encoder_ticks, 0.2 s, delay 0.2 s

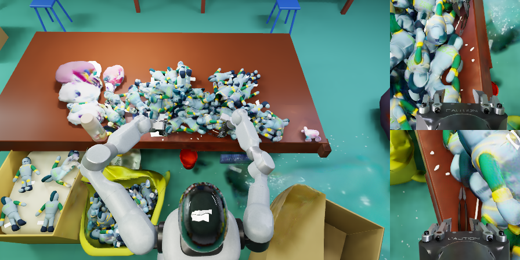R joints 5 72 -25 29 -8 -19 -70, 683 -181 304, 13 32 -94, 94 -34 2, 37. L joints -39 -52 96 -70 -43 -3 32, 669 145 426, 37 -47 -80, -89 7 -45, 57. Camera -81 33 1673, 51 -3 -86, -4 -100 1
2109,2870,1765,2375,1959,1831,1254,37,1599,1452,3143,1255,1557,2018,2407,57

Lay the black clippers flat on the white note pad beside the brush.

2113,2898,1762,2320,1955,1859,1277,36,1599,1452,3143,1255,1557,2018,2407,58
